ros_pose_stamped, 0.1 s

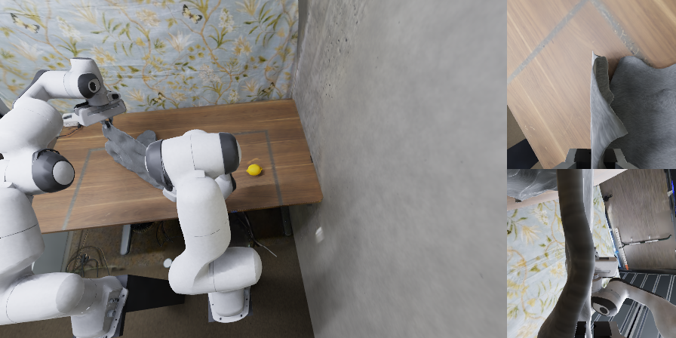R 440 -54 184, 67 67 33, -74 57 35, 5. L 696 236 255, -34 12 -93, 74 -58 -35, 5. Camera -70 -350 1016, 50 -6 -87, -14 -99 -1
right_pose: {position: {x: 0.4396, y: -0.0541, z: 0.1838}, orientation: {x: -0.116, y: 0.568, z: 0.448, w: 0.681}}
right_gripper: {position: 0.0048}
left_pose: {position: {x: 0.6961, y: 0.2365, z: 0.2549}, orientation: {x: -0.878, y: -0.440, z: 0.129, w: 0.134}}
left_gripper: {position: 0.0048}

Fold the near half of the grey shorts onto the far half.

right_pose: {position: {x: 0.4386, y: -0.0545, z: 0.1836}, orientation: {x: -0.115, y: 0.566, z: 0.447, w: 0.683}}
right_gripper: {position: 0.0000}
left_pose: {position: {x: 0.6952, y: 0.2345, z: 0.2547}, orientation: {x: -0.879, y: -0.440, z: 0.130, w: 0.132}}
left_gripper: {position: 0.0000}
